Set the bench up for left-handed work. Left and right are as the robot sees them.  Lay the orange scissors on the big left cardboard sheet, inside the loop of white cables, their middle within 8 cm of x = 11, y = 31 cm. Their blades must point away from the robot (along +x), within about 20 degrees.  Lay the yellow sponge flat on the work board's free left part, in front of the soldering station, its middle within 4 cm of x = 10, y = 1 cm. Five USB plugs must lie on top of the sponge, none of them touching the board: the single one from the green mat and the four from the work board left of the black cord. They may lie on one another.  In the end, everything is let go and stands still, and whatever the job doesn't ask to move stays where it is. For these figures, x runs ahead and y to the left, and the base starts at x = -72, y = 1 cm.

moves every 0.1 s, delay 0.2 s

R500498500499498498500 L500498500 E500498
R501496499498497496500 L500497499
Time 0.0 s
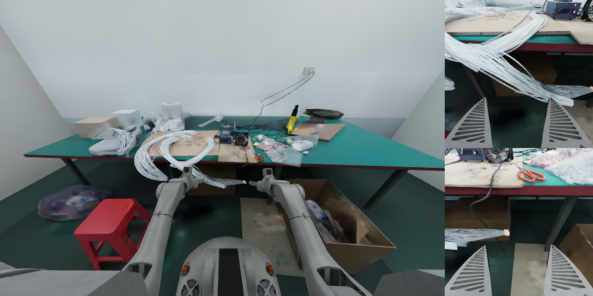C530 R562662407502566576600500498119e550603262 L450659413501562578600500499119e437603264 E500530

R503491499497494493500 L499494497501500500500
R504488498496491491500 L498491497
R507485498495489488500 L498490496502500500500
R509484498495488486500 L498489495
R510482499495487485500 L497488495502500500500
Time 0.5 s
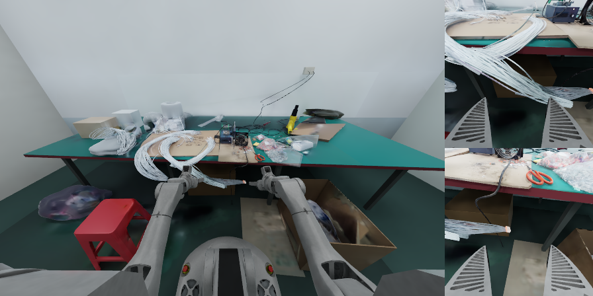C530 R561660406501569572599490509120e556603264 L450656412501561579600500499119e437604263 E500530

R512482498494487486500 L496488495
R514481499495487486500 L496489495502500500500
R515480499495486486500 L496488495
R514481499495486486500 L497488495502500500500
R515479500496486487500 L497487496
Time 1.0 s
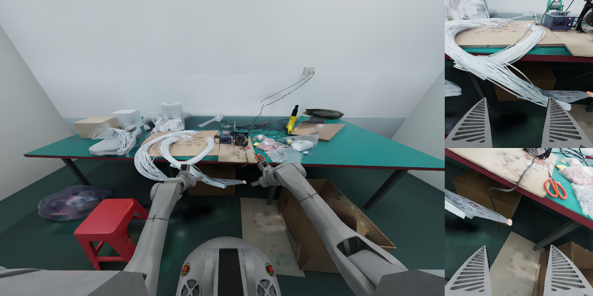C530 R563653404500577564589471535120e574600273 L448649411500558582600500499119e436604260 E500530

R513480499496486488500 L497488496502500499500
R514480499496486488500 L496488496
R514479499496485488500 L497488496502500500500
R514478500497485488500 L497488497
R513477502497485489500 L496488497502500500500
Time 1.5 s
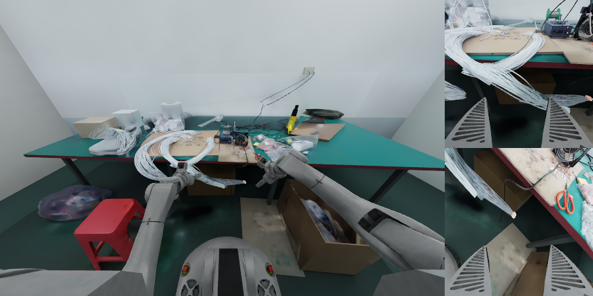C530 R566647400500582557568458560120e593588282 L447642409500555584600500500119e436605257 E500530

R511477502497484490500 L496488497
R512475504498484490500 L496488497502500499500
R513475503499484490500 L497488497
R511476502499484490500 L497488497502500499500
R511478501498483490500 L497487497
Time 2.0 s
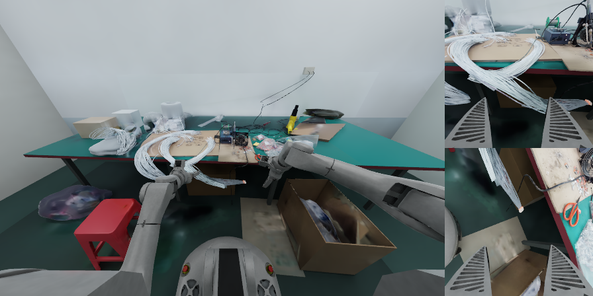C530 R570640398501587549540455579120e608572287 L444636408500552585600500500119e435605255 E500530

R510479501498483491500 L496487497502501500500
R510478501498483491500 L496487498
R510481498498483491500 L495488498502500500500
R510482498498483492500 L496488498
R510483496498483492500 L496488498502500499500
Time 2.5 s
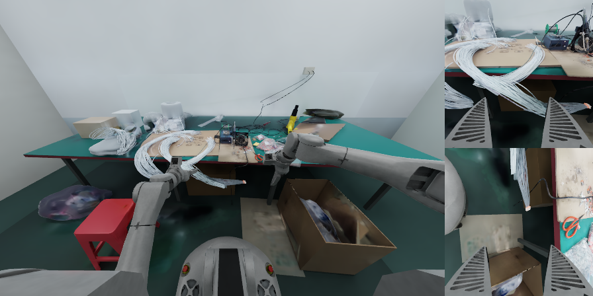C530 R574633396501590545507456589120e616560288 L442629407500549587600501500119e433605254 E500530

R511484496498482492500 L496487499502500499500
R511485496498482492500 L495487499502500500500
R512486495497483492500 L495487499502501500500
R512487494498483492500 L495488498502501500500
R512486495498482492500e508481497 L495488498502500500500
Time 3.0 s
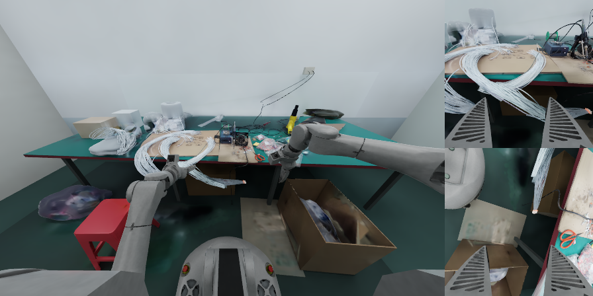C530 R578626393499592540474461588120e621552286 L439623407500546589600500500119e432604253 E500530

R513487493498482492500e507481497 L496488499
R512479499499482493500 L495488499502500499500
R513484496499482493500 L495487500
R513487494499482493500 L495486500503500500500
R514488492499482493500 L495487500
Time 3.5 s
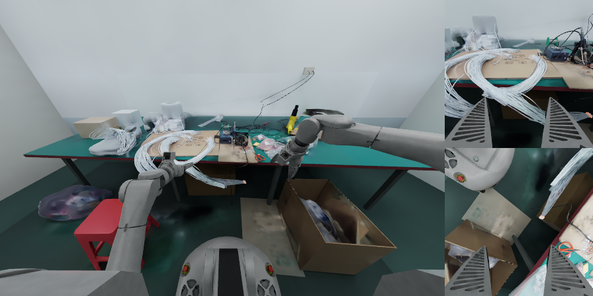C530 R582620389499593536443470576120e624546284 L436617406500543590600500500119e431604253 E500530

R514488493498482493500 L495486501502501499500
R514488493498483493500 L494486501502501499500
R513488493499482493500 L494486501502500500500
R513488493500482493500e503487499 L495487501502500500500
R514488493500482493500e503486499 L494487501502500500500
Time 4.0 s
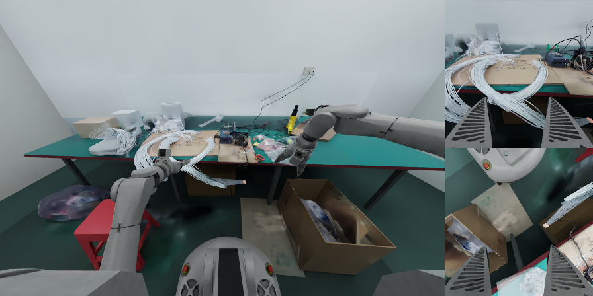C530 R588614385499594533419480555120e625542284 L433610407500540592600500500119e429604252 E500530

R514482496501482494500 L494486501502500500500
R514485495500482494500 L494486501502501499500
R515488492499482493500 L494486502502501499500
R514488493500481493500 L493487502502500500500
R511488495500483495500 L495488501
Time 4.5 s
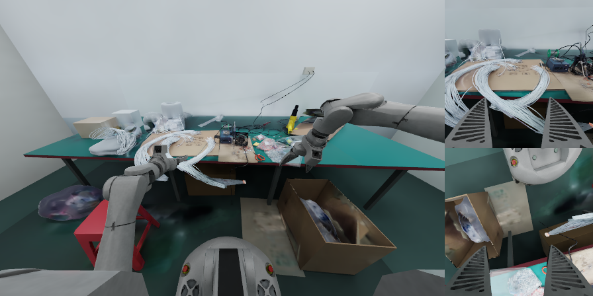C530 R594609381499595531404491526120e626537283 L429604407500537593600500500119e427603253 E500530

R510490494500486496500 L496489501502500500500
R507492496500490497500 L497491501
R505494497500493498500 L498493501
R504496500501496498500e501492498 L500495501
R501497501e502493498 L501498500
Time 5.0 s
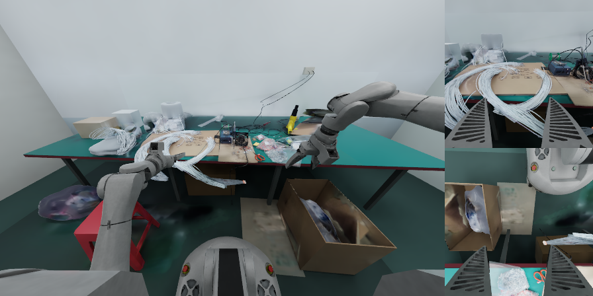C530 R599605378499595531400498502120e626535284 L427600408499535594600501501119e426603254 E500530

R500493504
R500496503
R500498502
R500498502
hold
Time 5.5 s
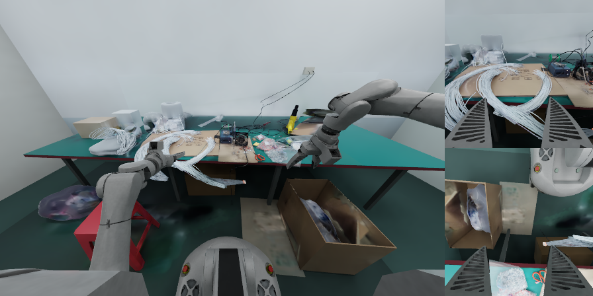C530 R599605377499595531400500499120e626533284 L427599408500534594600501500119e426603254 E500530

hold
B505502500
B509504500
B514506500
B517508500
B519509500
B520510500
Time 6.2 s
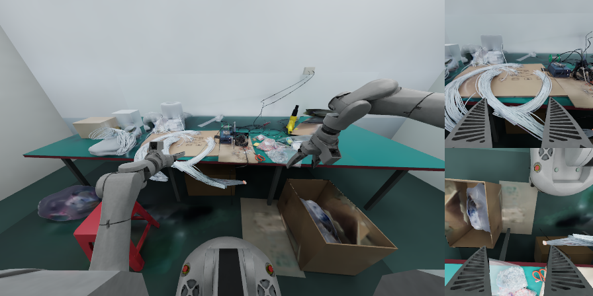C530 R600604377499595531400500499120e627532283 L427598407499534594600500501119e427602253 E500530

B520510500
B520510500
B520510500
B520510500
B520510500
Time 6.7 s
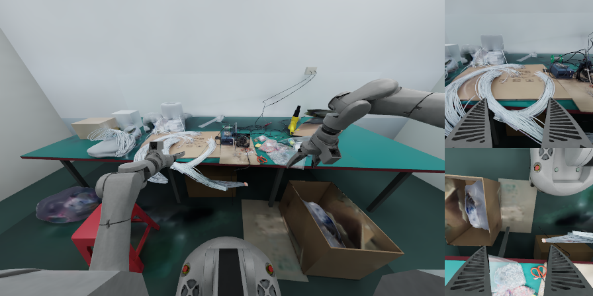C531 R602605381499595531400500498120e630534287 L429599409499534594600500501119e430603255 E500530

B520510500
B520510500
B520510500
B520510500
B520510500
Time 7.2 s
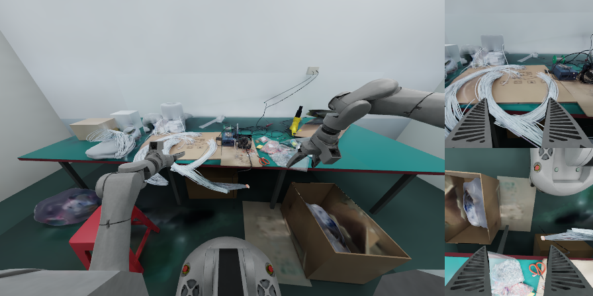C530 R598605382499595531400500499120e625534288 L425599411499534594600500501119e425603257 E500530

B520510500
B520510500
B520510500
B520510500
B520510500
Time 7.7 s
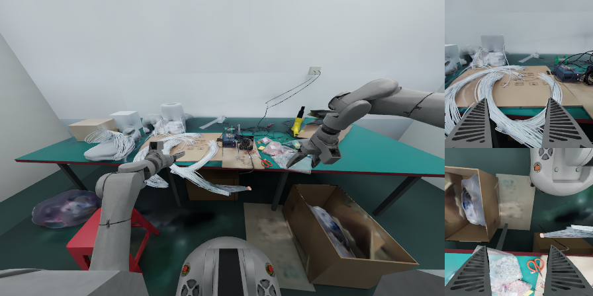C530 R600606376500595531400500500120e626534282 L427600407500534594600500500119e425604253 E500530

B520510500
B520510500
B520510500
B520510500
B520510500
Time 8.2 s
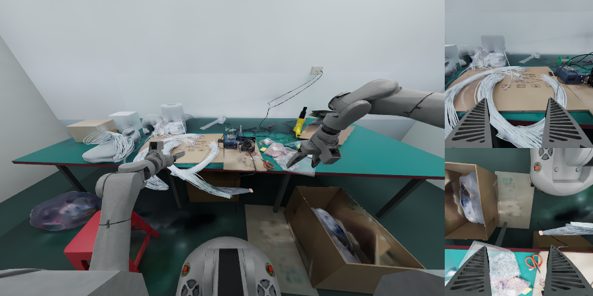C529 R599599381499595531400500498120e627528288 L426593410499534594600500501119e427597256 E500530

B520510500
B520510500
B520510500
B520510500
B520510500
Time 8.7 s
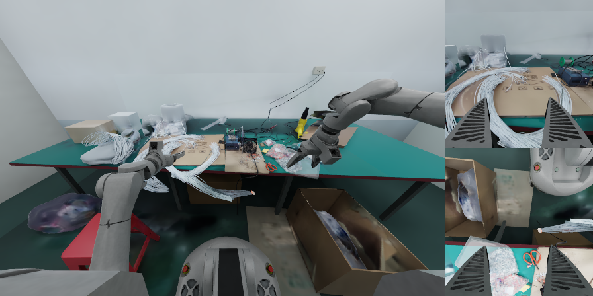C530 R598605378499595531400500499120e626533284 L425599407499534594600500501119e425603253 E500530

B520510500
B520510500
B520510500
B520510500
B520510500
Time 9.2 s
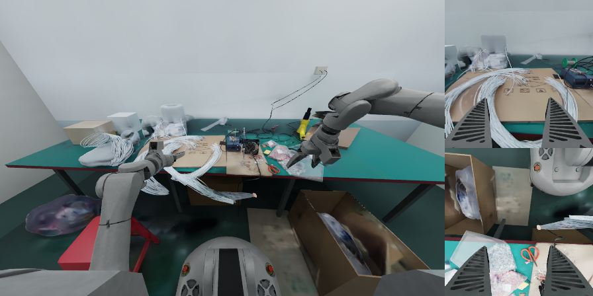C530 R599604382499595531400500498120e627532288 L426598411499534594600500501119e427602257 E500530

B520510500
B520510500
B520510500
B520510500
B520511500
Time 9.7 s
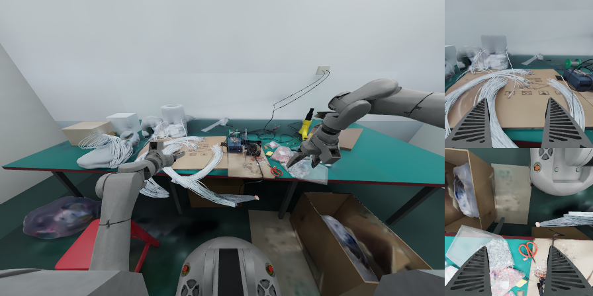C530 R603601381499595531400500498120e631529287 L430595409499534594600500501119e431599256 E500530

B520511500
B520511500
B520510500
B520510500
B520510500
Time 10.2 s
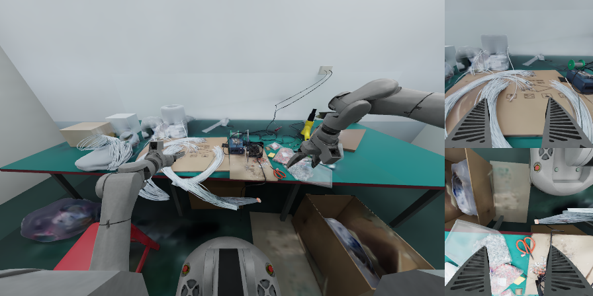C530 R603601379499595531400500499120e630530285 L430595408499534594600500501119e430599255 E500530

B519510500
B519510500
B520510500
B520510500
B520510500
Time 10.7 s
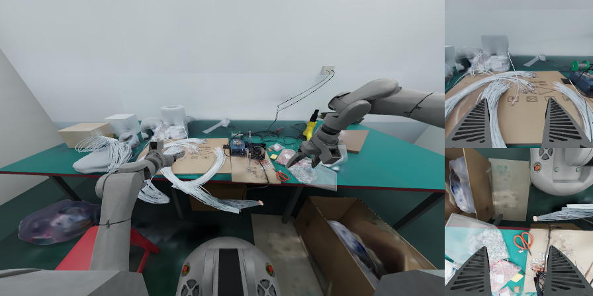C530 R598603378500595531400500500120e625532284 L426597409500534594600500500119e424601255 E500530

B520510500
B520510500
B520510500
B520510500
B520510500
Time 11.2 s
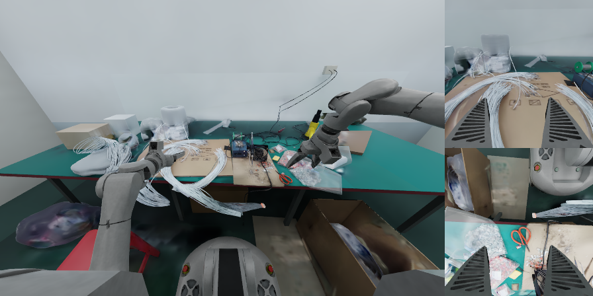C530 R602603379499595531400500499120e629531285 L429597409499534594600500501119e429601255 E500530

B520510500
B520510500
B520510500
B520510500
B520510500
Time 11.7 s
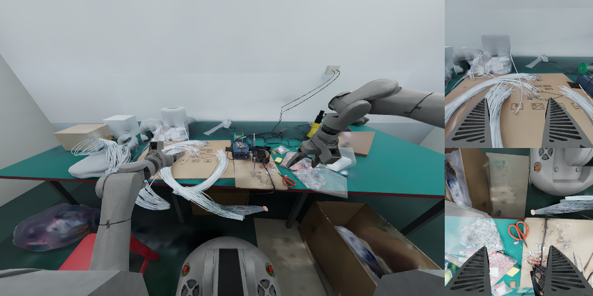C530 R602601375499595531400500499120e629530282 L429595404499534594600500501119e429599250 E500530

B520510500
B520510500
B520510500
B520510500
B520510500
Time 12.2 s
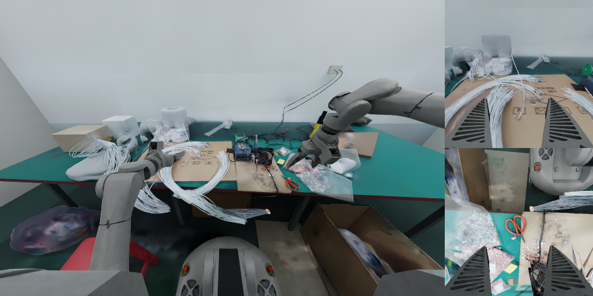C530 R600604380499595531400500499120e627532286 L427598409499534594600500501119e427602255 E500530

B520510500
B520510500
B520510500
B520510500
B520510500
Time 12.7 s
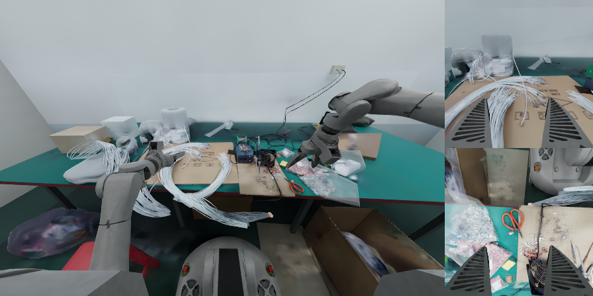C530 R599602378499595531400500499120e627530284 L426596406499534594600500501119e427600252 E500530

B520510500
B520510500
B520510500
B520510500
B520510500
